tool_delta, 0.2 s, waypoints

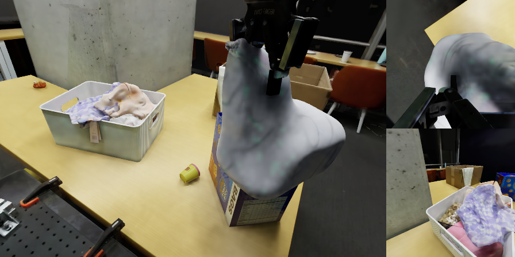R 114 118 328, 7 99 -11, -46 13 88, 56. Camera 544, 4 54 84, 100 -7 0

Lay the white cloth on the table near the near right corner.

R519491498501505528460
